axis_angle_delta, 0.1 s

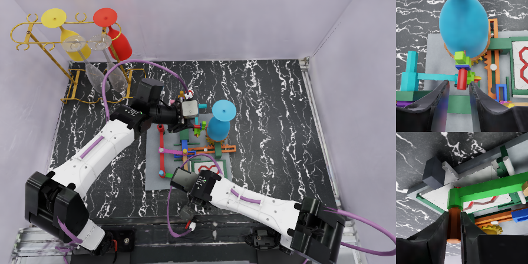R 185 -59 70, 9 -6 -99, 51 86 0, 15. L 371 0 182, 11 -86 -49, -99 -7 -11, 26. Camera 73 -3 839, 37 -2 -93, -2 -100 1

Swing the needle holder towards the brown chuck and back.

right position: 0.5 0.1 0.1; rotation: 0.54 -0.66 0.52 0.8; gripper: 0.0
left position: 0.0 0.0 0.0; rotation: 0.38 0.43 -0.82 0.1; gripper: 2.6
